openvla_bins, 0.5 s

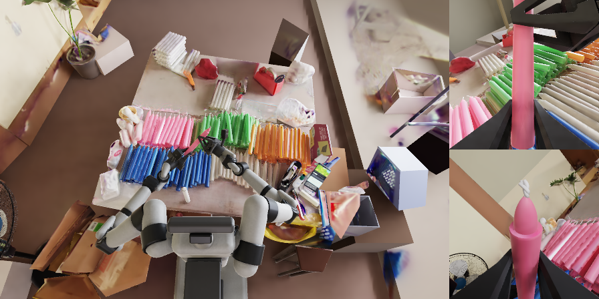R -115 -59 1283, -79 -59 16, 34 -20 92, 25. L -181 9 1316, 67 -54 51, 67 73 -10, 22. Camera 1376, 2 -48 -88

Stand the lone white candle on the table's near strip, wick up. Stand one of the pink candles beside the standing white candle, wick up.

129 128 129 127 128 128 33 127 129 128 128 128 129 133
